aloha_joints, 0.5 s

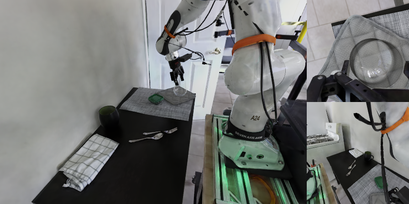R joints -48 28 -3 -111 -10 122 -30, 307 -448 102, -32 10 -94, 26 96 1, 83. Camera 176 502 556, 28 -80 -54, -95 -30 -4
[-0.840, 0.483, -0.061, -1.943, -0.170, 2.138, -0.526, 1.00]

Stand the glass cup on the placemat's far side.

[-0.836, 0.482, -0.065, -1.953, -0.176, 2.146, -0.507, 0.52]
